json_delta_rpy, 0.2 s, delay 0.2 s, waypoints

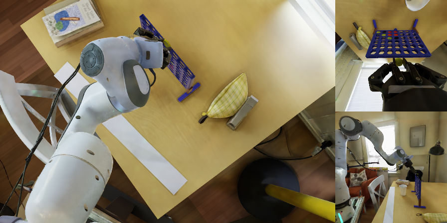R 669 94 274, 53 -22 -82, 38 93 0, 31. Camera 400 -70 1266, 10 6 -99, 49 -87 0

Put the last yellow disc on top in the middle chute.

{"arm": {"position": {"x": 3.0, "y": -0.5, "z": -0.2}, "rotation": {"roll": -0.4, "pitch": 0.0, "yaw": 0.5}, "grip": 0.20}}
